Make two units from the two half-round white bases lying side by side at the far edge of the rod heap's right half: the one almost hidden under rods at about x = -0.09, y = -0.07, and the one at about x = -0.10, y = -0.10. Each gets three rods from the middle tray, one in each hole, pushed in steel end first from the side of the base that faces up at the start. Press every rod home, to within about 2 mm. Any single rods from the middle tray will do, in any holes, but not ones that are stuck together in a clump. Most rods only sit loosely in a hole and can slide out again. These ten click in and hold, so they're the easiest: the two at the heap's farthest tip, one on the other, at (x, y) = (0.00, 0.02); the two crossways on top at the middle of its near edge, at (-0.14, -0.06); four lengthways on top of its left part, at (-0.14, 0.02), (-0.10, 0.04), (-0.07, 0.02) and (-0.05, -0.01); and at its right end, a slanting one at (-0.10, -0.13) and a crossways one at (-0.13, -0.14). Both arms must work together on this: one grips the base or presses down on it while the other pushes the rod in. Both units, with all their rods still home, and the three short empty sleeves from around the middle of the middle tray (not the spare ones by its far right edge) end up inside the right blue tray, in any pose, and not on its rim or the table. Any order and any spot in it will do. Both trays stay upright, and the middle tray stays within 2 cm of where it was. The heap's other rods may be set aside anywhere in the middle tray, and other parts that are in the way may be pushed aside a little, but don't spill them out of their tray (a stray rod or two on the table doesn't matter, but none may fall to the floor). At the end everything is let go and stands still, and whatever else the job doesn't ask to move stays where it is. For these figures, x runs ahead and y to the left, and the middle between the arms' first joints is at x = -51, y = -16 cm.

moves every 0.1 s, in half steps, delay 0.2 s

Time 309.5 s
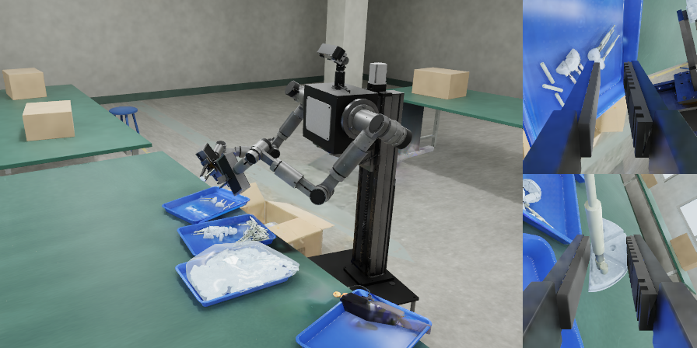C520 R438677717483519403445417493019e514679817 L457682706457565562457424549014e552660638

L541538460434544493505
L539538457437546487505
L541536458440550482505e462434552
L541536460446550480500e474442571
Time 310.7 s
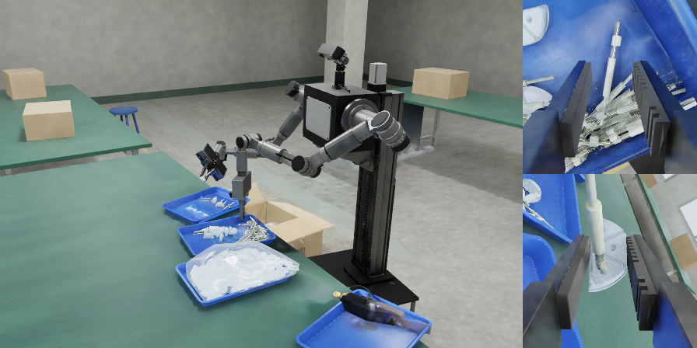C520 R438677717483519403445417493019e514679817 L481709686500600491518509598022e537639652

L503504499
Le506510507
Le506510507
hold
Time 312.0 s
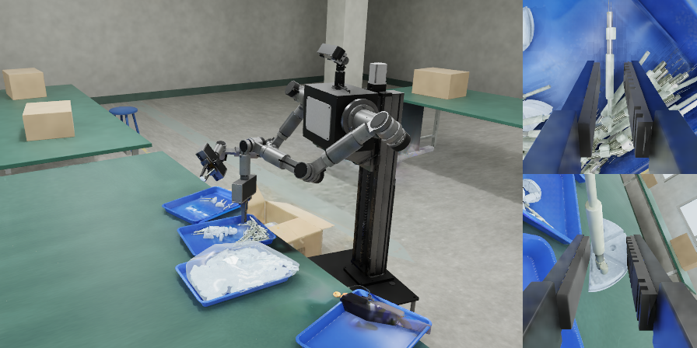C520 R438677717483519403445417493019e514679817 L483712685498600492534508594013e540644650

L503508499
L502504501
hold
hold
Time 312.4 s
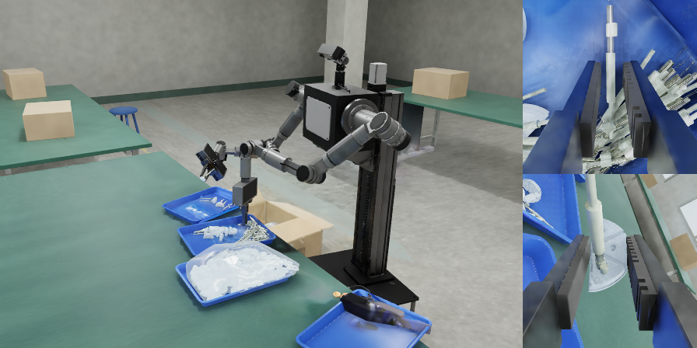C520 R438677717483519403445417493019e514679817 L484715684498600492535508593012e542647652

hold
L501502498500498500500
L501502496500496500500
hold
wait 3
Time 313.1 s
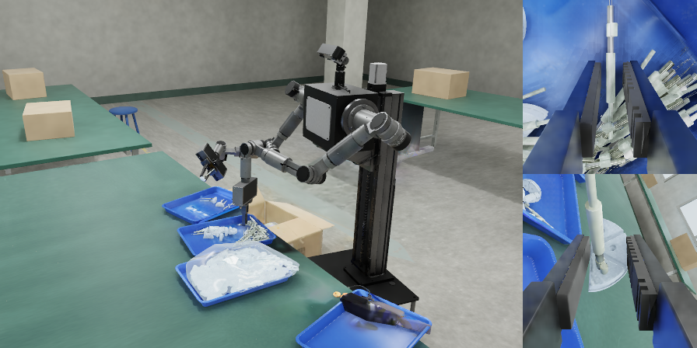C520 R438677717483519403445417493019e514679817 L484715684498600492534508594012e542648652

L499500497
L498498495
L497500497500500500488
L499500497499500502488
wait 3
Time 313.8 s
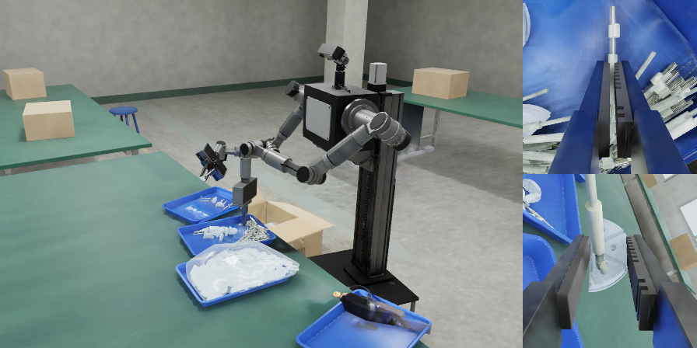C520 R438677717483519403445417493019e514679817 L483715684497600492534508594003e542648651

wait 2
L500498500502500507498
L501498503504500512498
L499500502506500517498
L497496501507500522498e546558491
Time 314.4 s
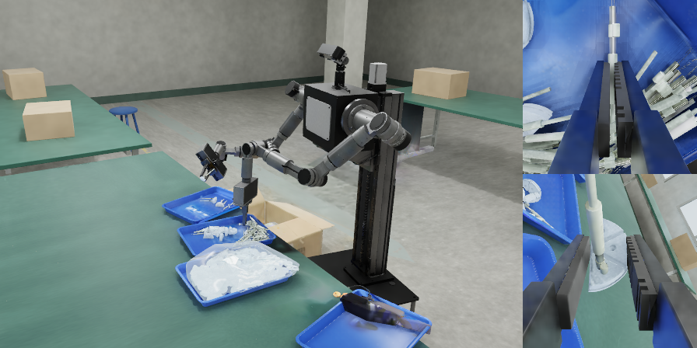C520 R438677717483519403445417493019e514679817 L483714684494600493533509594003e544651650

L496498500507500522498e551558500
L494500504509500522498
L490500505507500522498
L485500507508500520498
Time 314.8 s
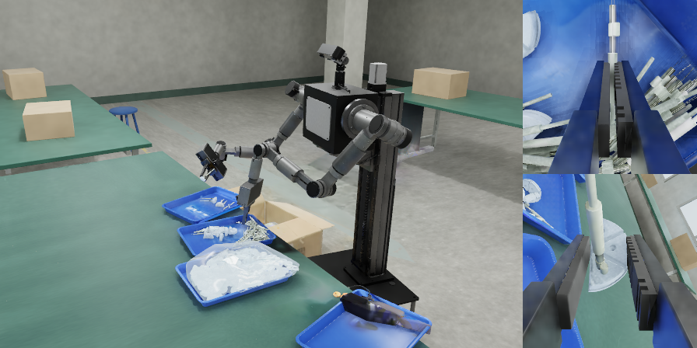C520 R438677717483519403445417493019e514679817 L482713684478598498532509594003e552661647

L485486507505500510498e519514518
L488472504e502498535
L493472506
L499476504
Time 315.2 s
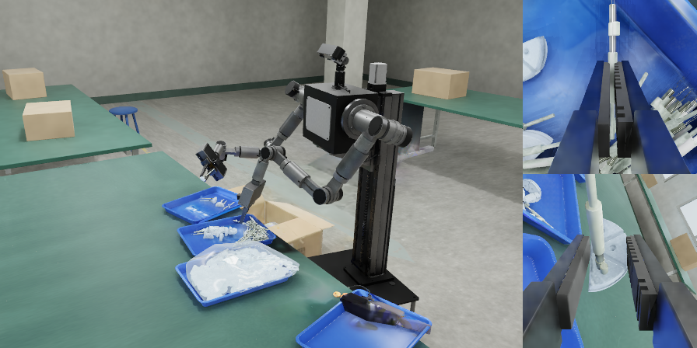C520 R438677717483519403445417493019e514679817 L480712685468595502531509595003e557666646

L499484502
L499490502
Le507504515
Le508504514
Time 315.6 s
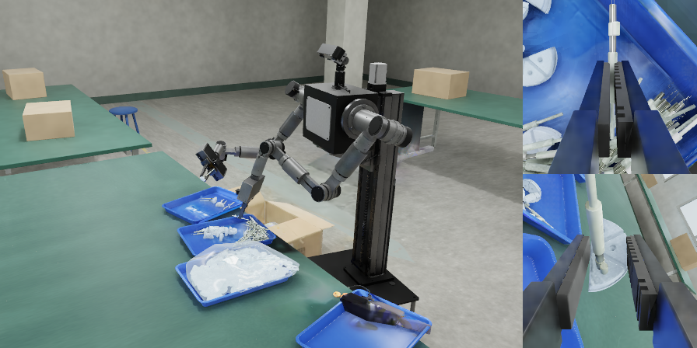C520 R438677717483519403445417493019e514679817 L479707685467595502530509595003e556665649

hold
hold
hold
L500484500
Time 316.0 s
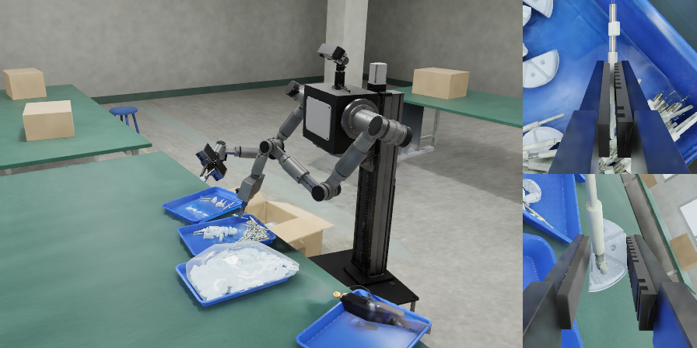C520 R438677717483519403445417493019e514679817 L479706686467594502531509595003e556665651

L500468500
L487452517519484505498
L474438531538466512498
L465442543555456512498
L458448551567450510498
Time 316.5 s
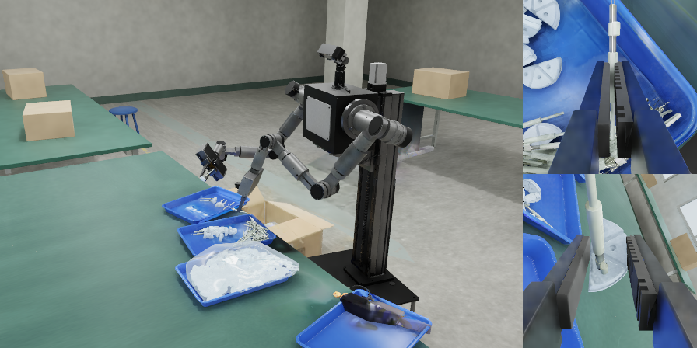C520 R438677717483519403445417493019e514679817 L478700687466594506526503597003e556664652

L459450553571450503498
L459448553575454500498
L459450553577458494498e519508518
L459452553579462489498e514506507
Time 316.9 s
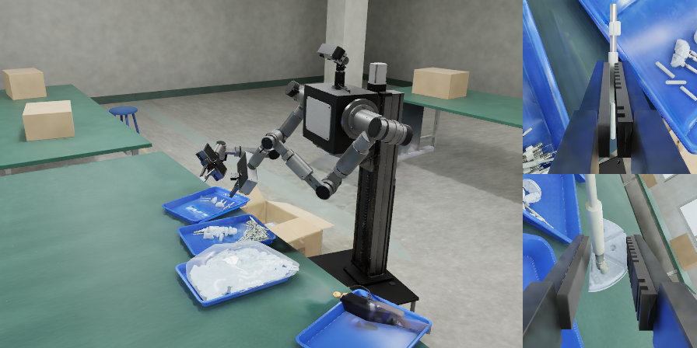C520 R438677717483519403445417493019e514679817 L469688696452581533491458590003e561666660

L456446550578466484498
L457442552580470480498
L458450551573478480498e496494505
L461458547567486480498e490498486
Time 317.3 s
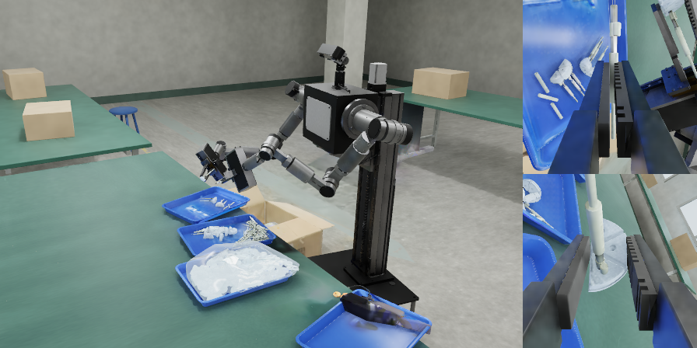C520 R438677717483519403445417493019e514679817 L458675709443553563461415537003e565666666

L463478544543492486498
L465494543522496493498
L476502531510500497498e486500475
L484504520e487510459
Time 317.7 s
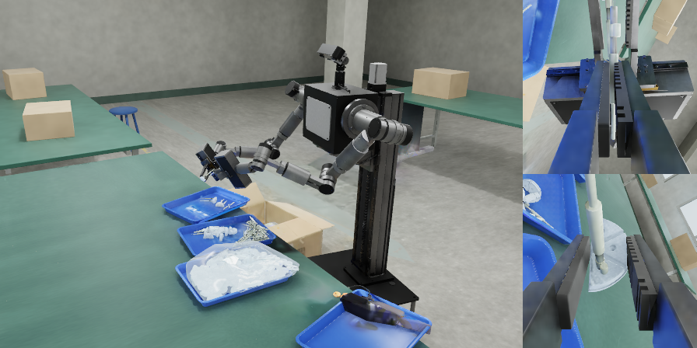C520 R438677717483519403445417493019e514679817 L450669719442532575448415496003e563664668

L490506509
L494502504
Le498506482
Le500508483
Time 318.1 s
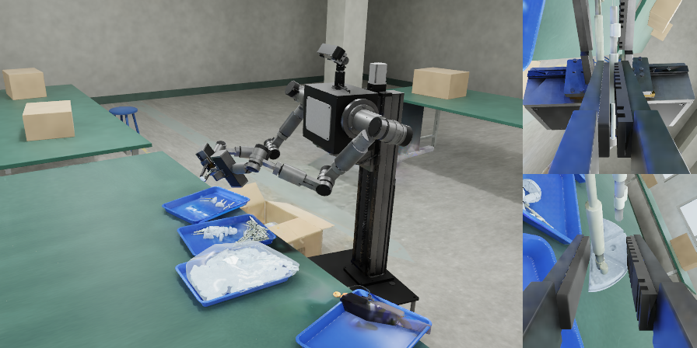C520 R438677717483519403445417493019e514679817 L447669723442531576448415494003e560664664

hold
hold
hold
L496508499502502501498
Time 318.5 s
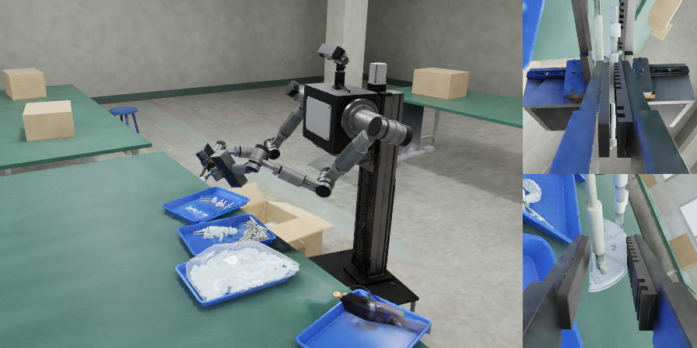C520 R438677717483519403445417493019e514679817 L447669723442530576448415494003e560664661

L491514497504504501498
L488512493
L486510493e483498464
L485510490e483498460
L483510487
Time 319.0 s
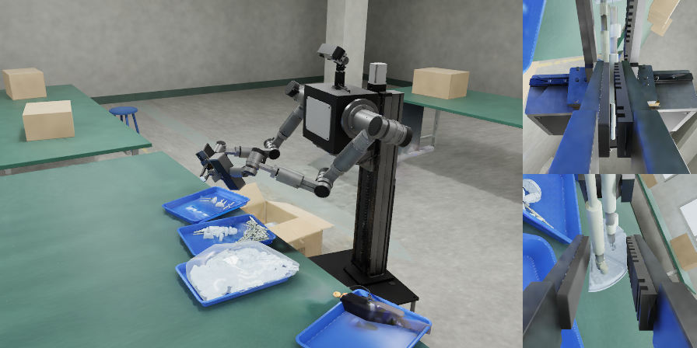C520 R438677717483519403445417493019e514679817 L445671723444529577448415494003e558663660

L485508490
L485508490
R504496500 L487508489
R504496500 L491506490
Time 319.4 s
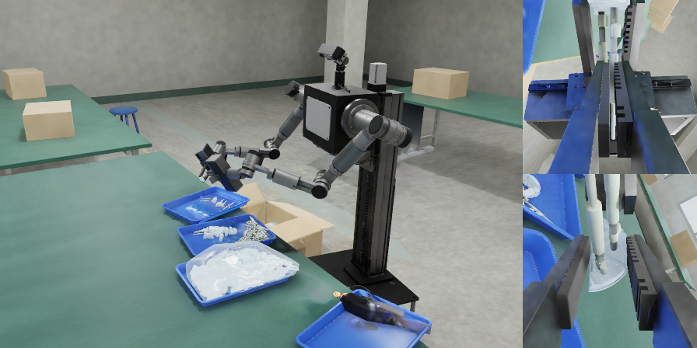C520 R436677718482519404445417494019e514679817 L443673723445528579448415494003e555662654

L500500500e497502484
R503498499 L505496504e503506486
R503498499 L504500500
L504500500
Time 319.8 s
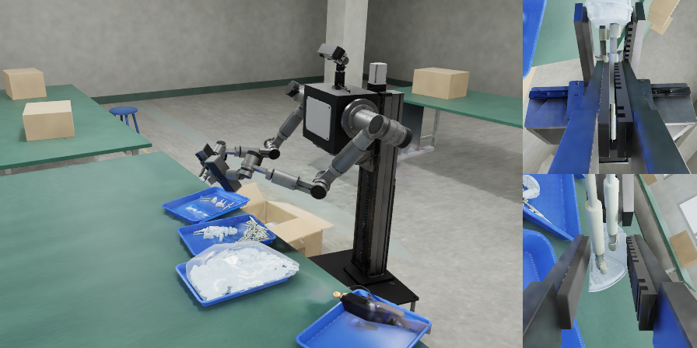C520 R437677718482519403445417494019e515679817 L442673722444528578448415493003e555662652

hold
hold
hold
hold
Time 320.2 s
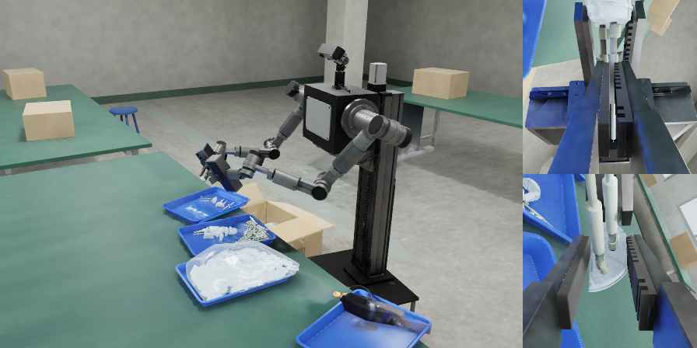C520 R437677718483519403445417494019e514679817 L442673722444529578448415494003e555663652

L500496500498500499514
L501494503498500499508
L501496503
hold
L507498486
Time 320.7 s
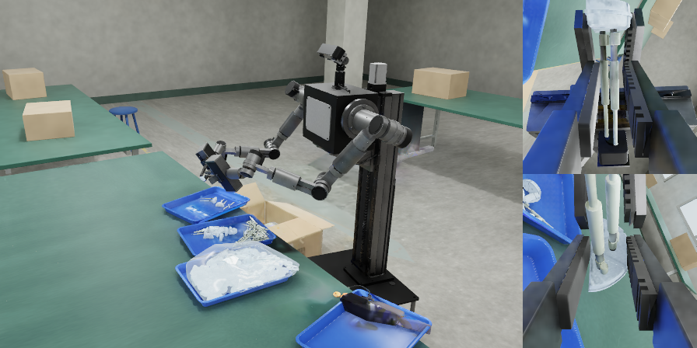C520 R437677718483519403445417494019e514679817 L442673721443530577448415494012e555663651

L516498469
L533502446490504505500
L548502428478508509500
L560518430451518522500
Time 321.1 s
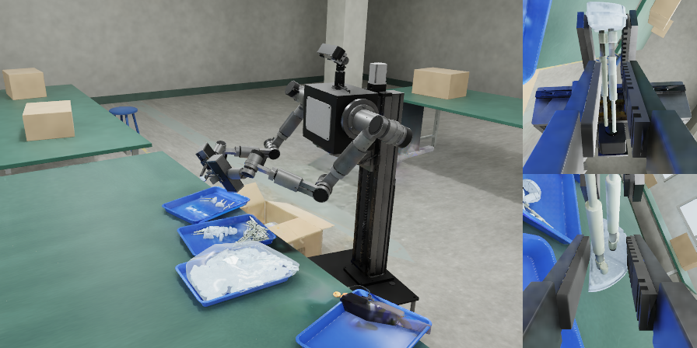C520 R437677718483519403445417494019e514679817 L445672717444530577449414496012e557665648

L567534440428528533500
L571538441424536532504
L571540441426540528500
L571538441429546525500
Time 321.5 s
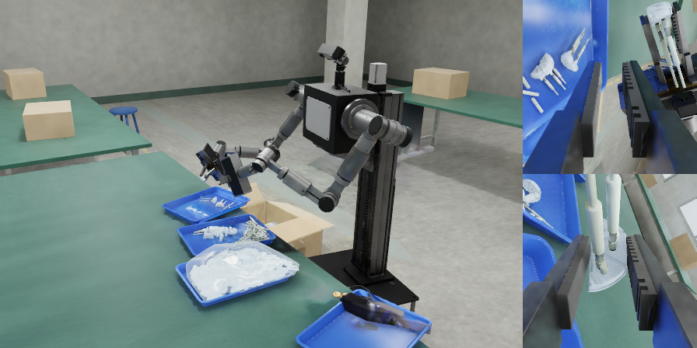C520 R437677718483519403445417494019e514679817 L456676705447547571464412531011e560669637

L573538442430552521500
L573536440434556518505
L572536439435558514505
L572536439437564509505e479468471
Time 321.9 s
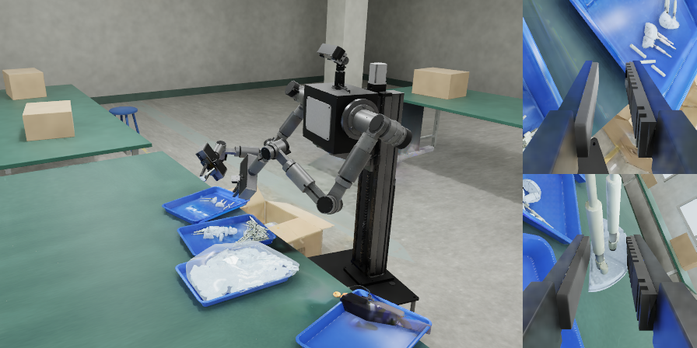C520 R437677718483519403445417494019e514679817 L474685691460575552507446584016e557663620

L571534441440566506500e483476489
L566536448452560502500
L560538452458556497500
L541542464474534497500e514518509
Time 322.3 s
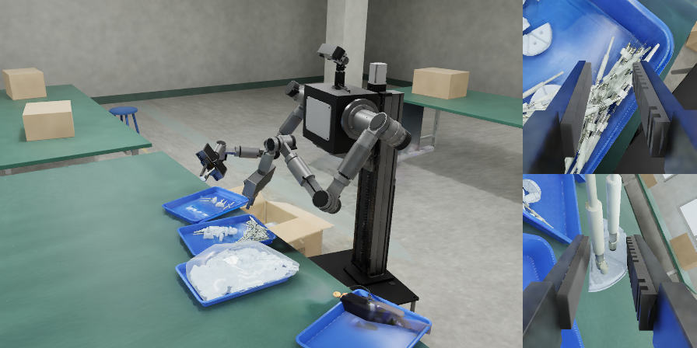C520 R437677718483519403445417494020e514679817 L490693679474592530552488584022e553657613

L524546477490514498500e533546521
L518538492498506499500
L508524495
L505514498e519528524
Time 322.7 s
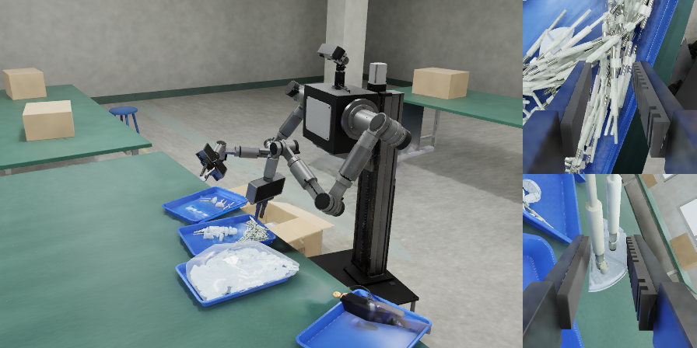C520 R437677718483519403445417494020e514679817 L498702672481596519570500571022e556659613

L503510497e517530534
L504506501
hold
hold
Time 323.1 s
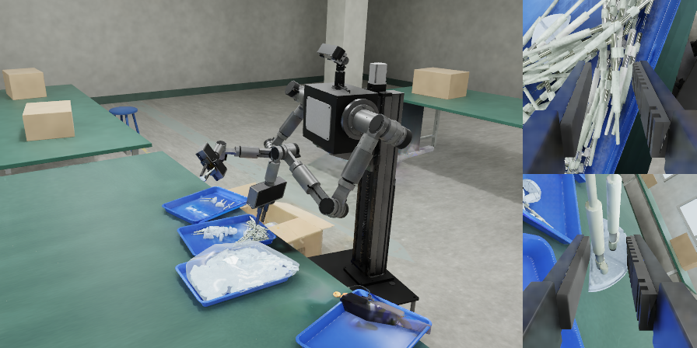C520 R437677718483519403445417494020e514679817 L499705671480596519571501571022e559664616

hold
L503500499494498493500
L506502496490498488500
L508502495485496484491
L509506493482494480491e471490562
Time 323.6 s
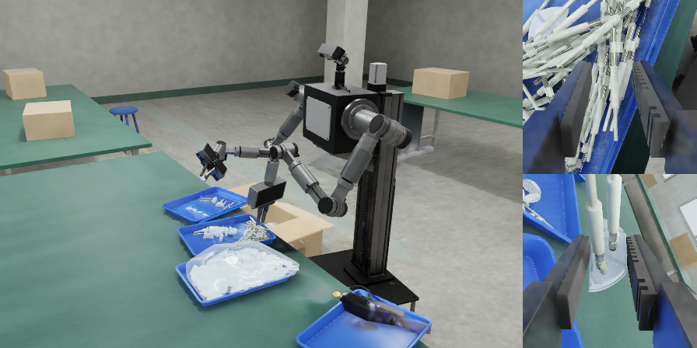C520 R437677718483519403445417494020e514679817 L500706671484597516570500571022e558663618

L508508495483496483492e482498561
L510510497486498486494
L503514497494500493500
L501516498
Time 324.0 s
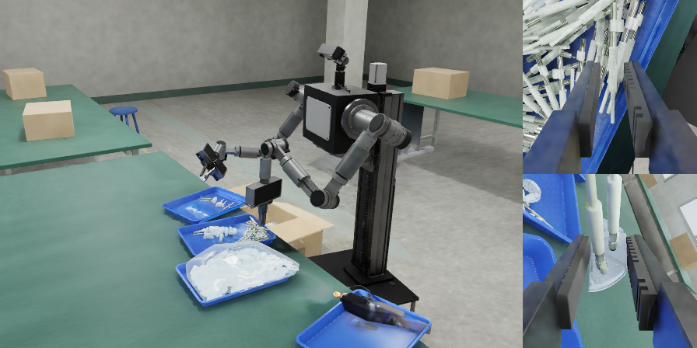C520 R437677718483519403445417494020e514679817 L501707669495600504568500574013e553661627

L501514498e512516519
L501508498e513516524
L501504503
hold
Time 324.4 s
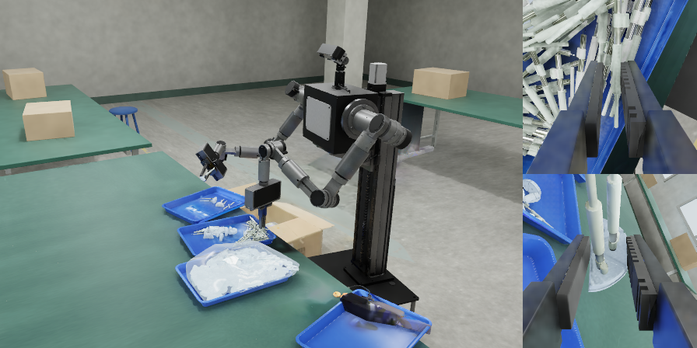C520 R437677718483519403445417494020e514679817 L502710668498600501568501573009e553662630

hold
hold
L501502503
L501502503503500503500
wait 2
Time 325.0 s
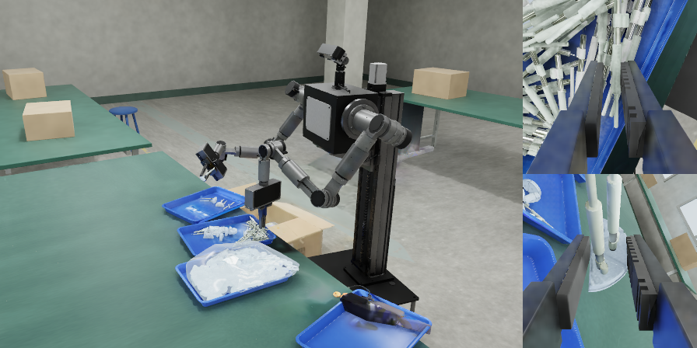C520 R437677718483519403445417494020e514679817 L502710668498600501568501573009e554663631

hold
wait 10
L503498503501500498500
L502496505499498497500
L503502503
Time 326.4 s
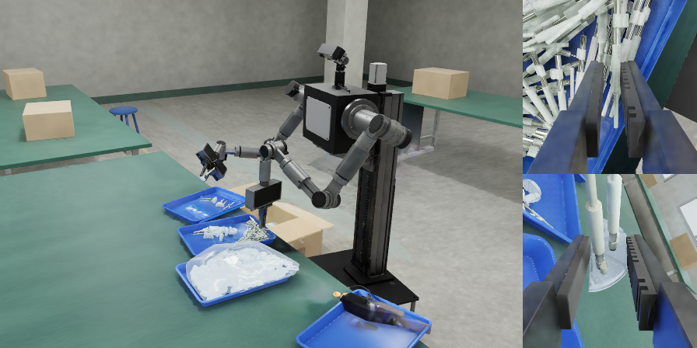C520 R437677718483519403445417494020e514679817 L502710668496600502568501573009e555663631

L504508500
L503506499e508508514
Le505506515
hold
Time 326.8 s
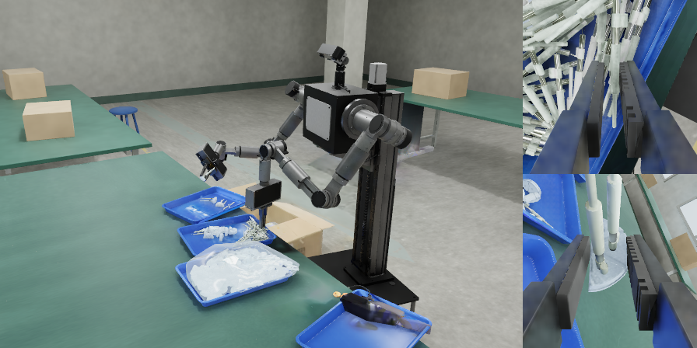C520 R437677718483519403445417494020e514679817 L502710668497600501567501574008e554663631

hold
hold
L499502502
L499502504502502501500
L499504504
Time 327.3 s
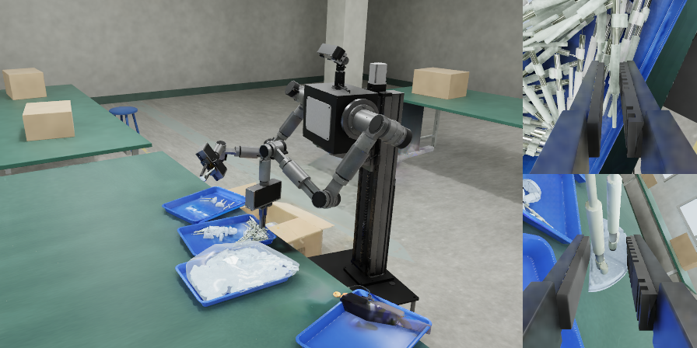C520 R437677718483519403445417494020e514679817 L502710669497600501567501574008e555664633

L499506504504500501500
L500506504e510510508
L499506504e507508511
L499506504
